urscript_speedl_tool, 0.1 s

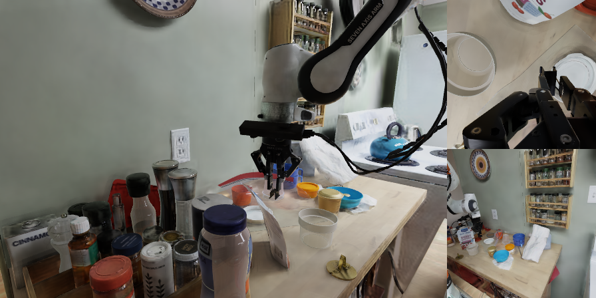R 132 241 645, -2 100 2, -86 -3 51, 19. Camera 368, 0 21 98, 100 1 0

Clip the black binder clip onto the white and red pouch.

speedl(in_tool([0.073, 0.010, -0.143, 0.41, -0.12, -0.43]), a=5)
rq_move(255)
